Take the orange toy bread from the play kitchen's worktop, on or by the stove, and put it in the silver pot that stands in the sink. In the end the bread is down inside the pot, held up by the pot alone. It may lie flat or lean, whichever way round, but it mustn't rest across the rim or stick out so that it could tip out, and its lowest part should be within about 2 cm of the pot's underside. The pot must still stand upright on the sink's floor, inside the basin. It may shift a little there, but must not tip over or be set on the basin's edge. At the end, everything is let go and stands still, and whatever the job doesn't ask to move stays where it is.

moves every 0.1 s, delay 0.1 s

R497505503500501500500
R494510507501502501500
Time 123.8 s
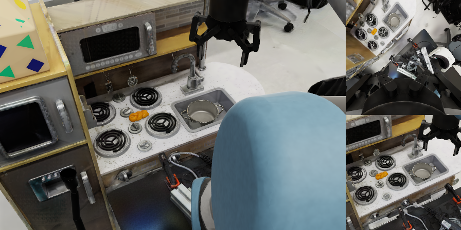C546 R528611398500600497595499469085

R485525517502506502500
R476539525502509503500
R465557536503513504492
R457571544504516505492
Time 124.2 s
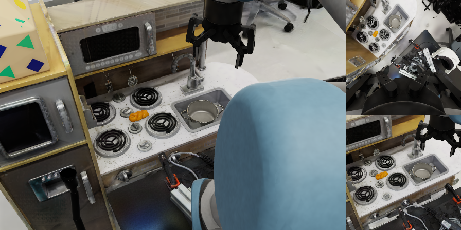C546 R526614401499600498594501466085

R451581550505518506488
R447587553505519506489
R445590554506519507492
R445592554506520507492
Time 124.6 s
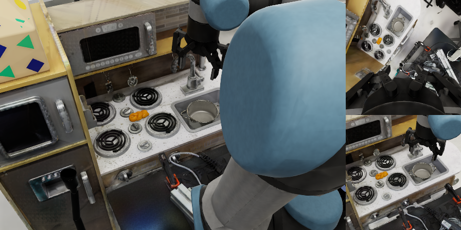C546 R515632415494600504587507452075

R444593554506520507492
R444593554506520507492
R444593554505520507491
R445593554505520507492
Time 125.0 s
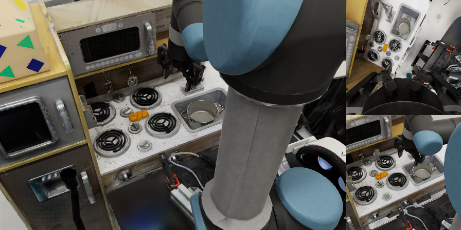C546 R502654430490599511578515439067

R445592554505520507492
R445592555506520507492
R444592556506520507492
R444592556506520507492
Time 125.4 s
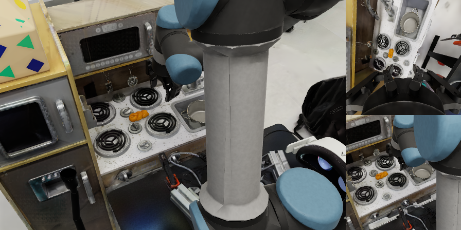C546 R491673442487598517567521429061

R447588554506520506493
R450584551505519506493
R456574544505516505495
R462564537504514504495
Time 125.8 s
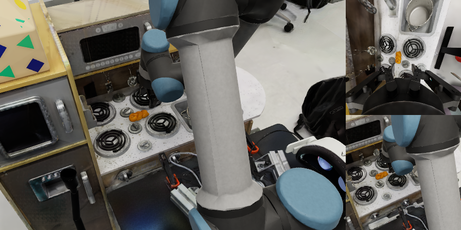C546 R477696459486596526551529419051

R471549527503510503500
R479537520502508502500
R486525512501505502500
R492515506
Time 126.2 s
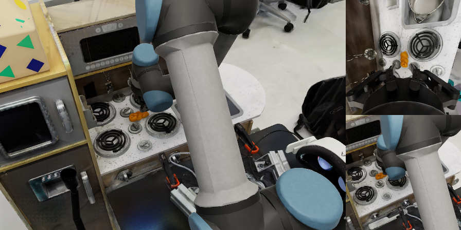C546 R471708466486594530542533416048

R496509502
R498506499
R498504498
R499503498
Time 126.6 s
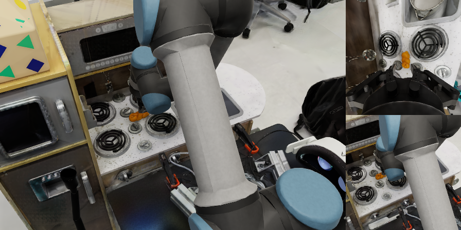C546 R469711468486594531540534415048

R499502498
R499502499
hold
hold
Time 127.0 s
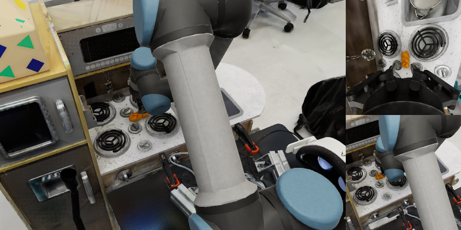C546 R469712468485594531540534415048

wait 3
R500503501498500498500
R500507502496500497500
R500518505490500495500
R499527507485500492500
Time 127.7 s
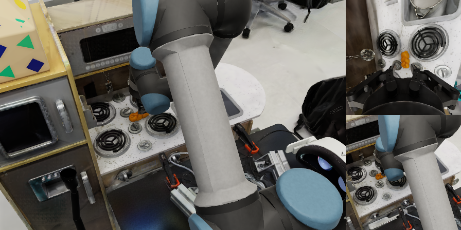C546 R469712468486594530540533415048

R499533508485500492500
R499537508486500493500
R499534506490500495500
R499530505494500497500
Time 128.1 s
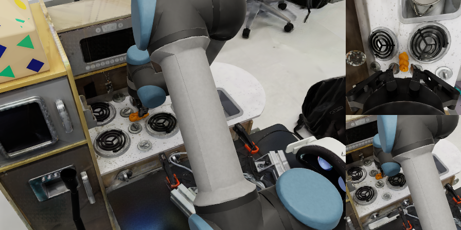C546 R468719470491598519541521411048

R499524503496500498500
R500520502
R500513501
R500509501
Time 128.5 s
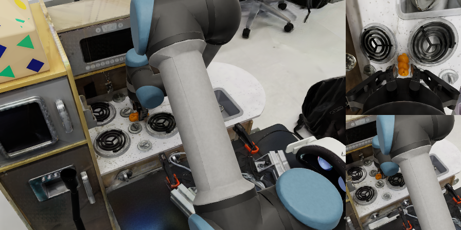C546 R468725471493599514542516410048

R501505500
R501503500
hold
hold
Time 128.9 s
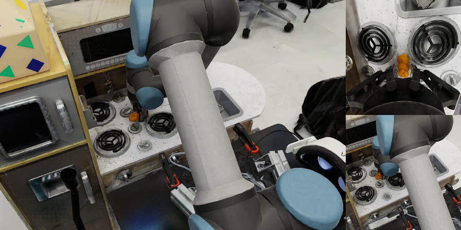C546 R468727471493599513542515410048

R501500500500500500460
R501500501500500500460
R500500500500500500460
hold
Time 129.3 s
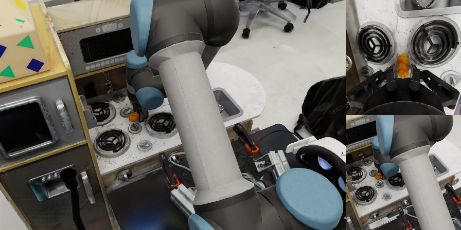C546 R468728471493599513542515410047

R500500500500500500464
R500500500500500500465
R500500500500500500465
hold
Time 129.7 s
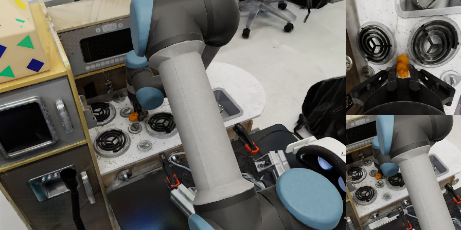C546 R468727471493599513542515410034

R501494499
R501487499
R503473496506500502490
R505460494511500505490
R530457500511500505490
R554459506509500504490
R580469515502501501490
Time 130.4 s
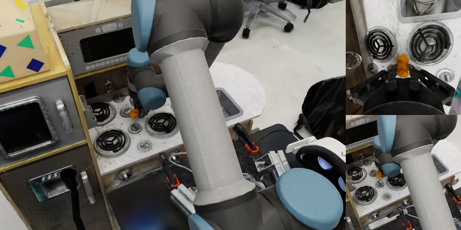C546 R470721470491598519542521412034

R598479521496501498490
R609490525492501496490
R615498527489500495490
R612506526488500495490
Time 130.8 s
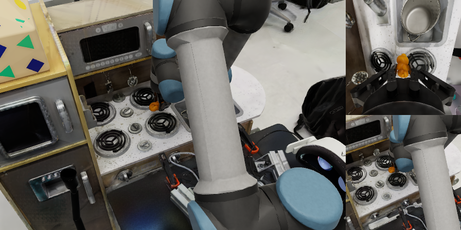C546 R492716474492598518541520411034

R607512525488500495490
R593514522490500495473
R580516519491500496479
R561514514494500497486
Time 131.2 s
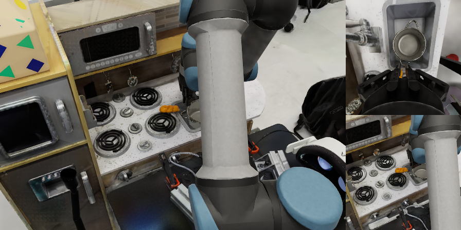C546 R515718478496600509542510410014

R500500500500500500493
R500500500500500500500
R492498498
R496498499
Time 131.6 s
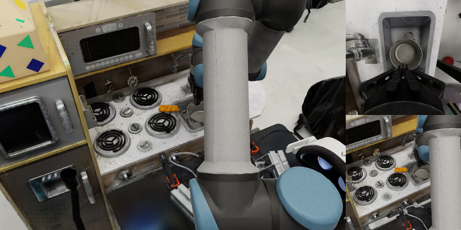C546 R524720480498600505543506410001

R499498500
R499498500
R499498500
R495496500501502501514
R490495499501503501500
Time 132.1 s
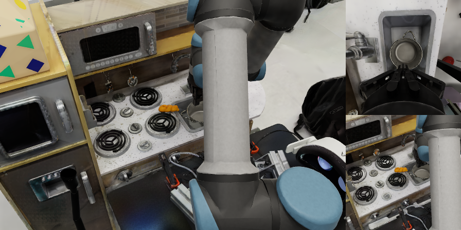C546 R524720480497600505542506410001

R478491498502508502517
R466487497503512503517
R454483496504517505521
R446481496505520506520
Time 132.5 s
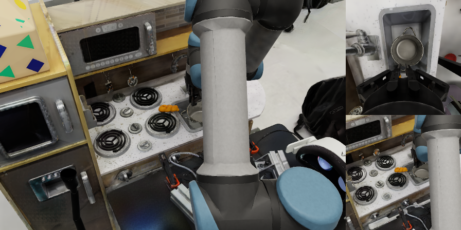C546 R519718480496600507537508407016

R447481496505519506527
R450482496505518505526
R461486497504514504515
R470489498503510503513
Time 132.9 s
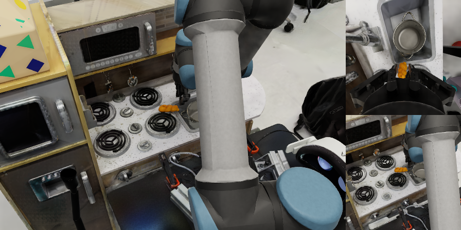C546 R507714479494599512522513403040

R481493499502507502500
R489496499501504501500
R494497500
R497498500
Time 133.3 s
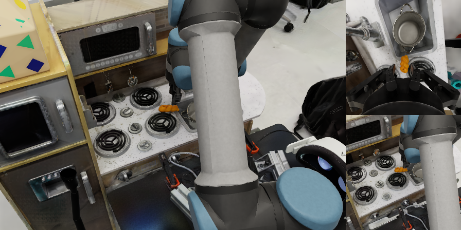C546 R502712479493599514515515402048

R498499500
hold
hold
hold
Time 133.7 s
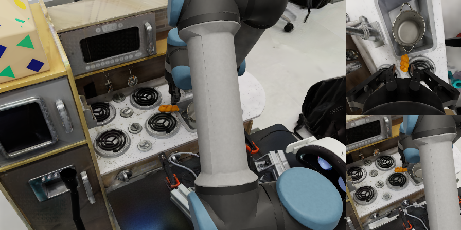C546 R501712479493599514514515402048

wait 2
R501506502
R501512502
R501524504
R502535504
R501537506500499500500
R500535508500498500500
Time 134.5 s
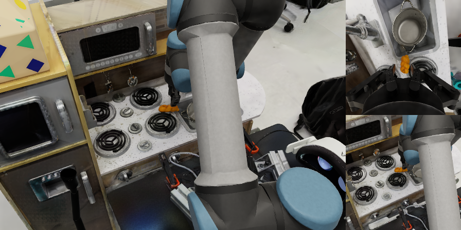C546 R501715479493599515514516402048

R499528510501496501500
R498522512501494501500
R497515513502492501500
R497511513502490501500
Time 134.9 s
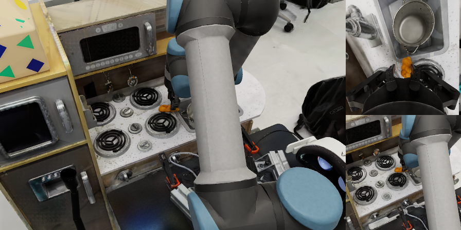C546 R500722482492598516516517403048

R497508512502490501500
R498507511502491501500
R499506508501494500500
R500505505500496500500
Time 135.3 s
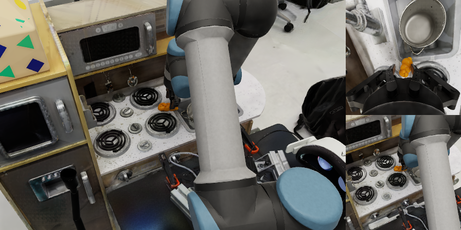C546 R499723485490598517524519405048

R501505503
R502505501
R502505500
R502505499
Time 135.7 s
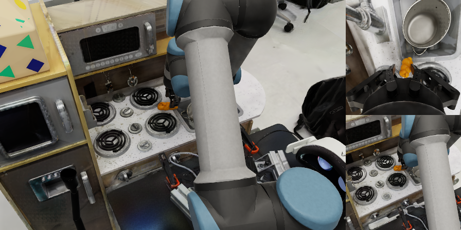C546 R499723486490598518527520406048

R502505499
R502504499
R502502499
hold
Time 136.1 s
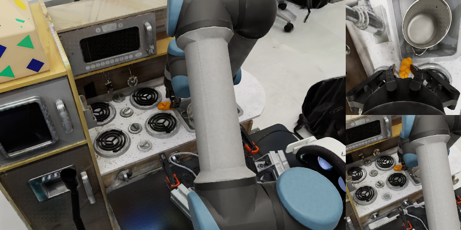C546 R499724486489598517527519406048

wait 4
R499495500
R499491500
R501490499499503500500
R502490498498506499500
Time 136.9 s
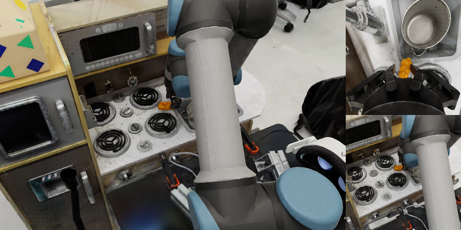C546 R499725486489598516527519406048

R504493496497511498500
R506496494495515497500
R505501495496512497500
R502506497497509498500
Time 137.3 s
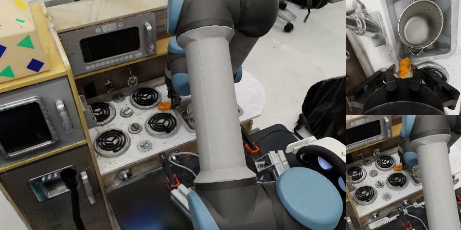C546 R500723485491599515522516404048

R500509500499505499500
R498512502
R497512502
R497511502
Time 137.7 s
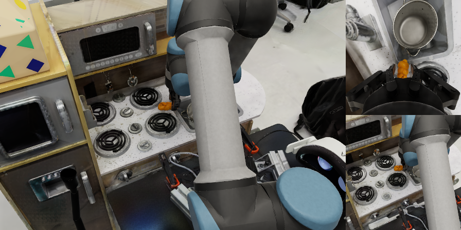C546 R501725484494599512514513402048

R497507502
R497504502
R497502501
R497501501
